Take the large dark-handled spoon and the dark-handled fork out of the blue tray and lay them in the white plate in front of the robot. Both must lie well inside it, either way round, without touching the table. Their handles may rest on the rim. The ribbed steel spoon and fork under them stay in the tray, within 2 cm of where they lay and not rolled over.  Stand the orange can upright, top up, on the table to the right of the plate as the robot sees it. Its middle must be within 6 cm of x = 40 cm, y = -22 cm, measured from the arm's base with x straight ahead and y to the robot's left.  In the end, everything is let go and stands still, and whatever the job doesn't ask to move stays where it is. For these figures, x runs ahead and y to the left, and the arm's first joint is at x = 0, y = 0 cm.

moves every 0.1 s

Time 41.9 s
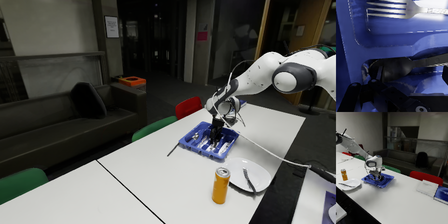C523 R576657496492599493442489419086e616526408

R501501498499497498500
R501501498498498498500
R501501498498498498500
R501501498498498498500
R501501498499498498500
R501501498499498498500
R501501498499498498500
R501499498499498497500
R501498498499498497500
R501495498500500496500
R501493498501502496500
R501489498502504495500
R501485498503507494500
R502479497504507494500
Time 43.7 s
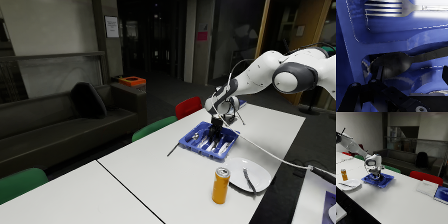C523 R576654497496600497437495422085e614524406

R505447487500509498464
R506453482500516497467
R506460477499521497477
R505469474499524496487
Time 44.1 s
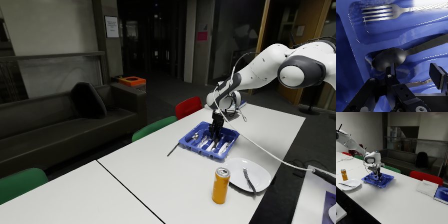C523 R576646495495600499427495432052e616519402

R505475473499526496500
R505477474499527496500
R504477475500527497500
R503477476500527497500
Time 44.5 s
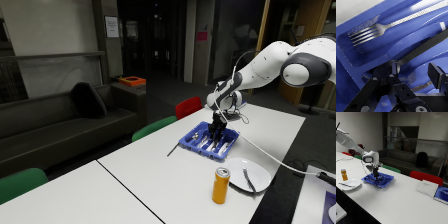C523 R577645490498600498412497452050e614517398

R503476477501527498500
R502476477501528498500
R501477478502528499500
R499478478502528499488
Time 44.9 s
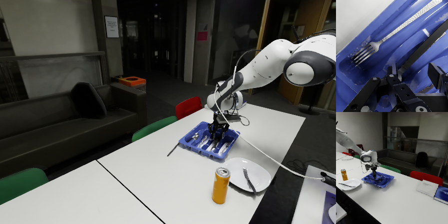C523 R577643486501600499403501476049e613515394

R498480479501528500488
R497481481501529501490
R497482483501529501500
R496483484501529501500
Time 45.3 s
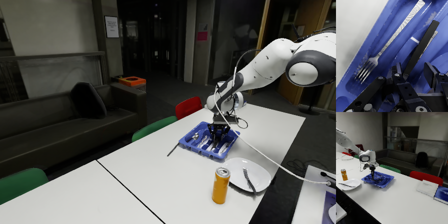C523 R577643482502600500400502502038e612514390

R495484484501528501500
R494485485501528502500
R494485485501528502500
R495485488500521501500
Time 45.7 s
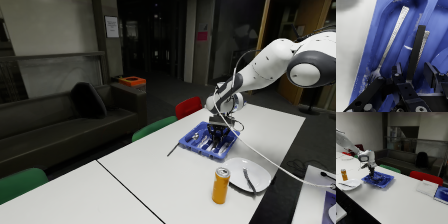C523 R576643480501600500404501527038e611513388

R497485491500514501500
R497485493500508501500
R498485494500505501500
R498485494500504501500
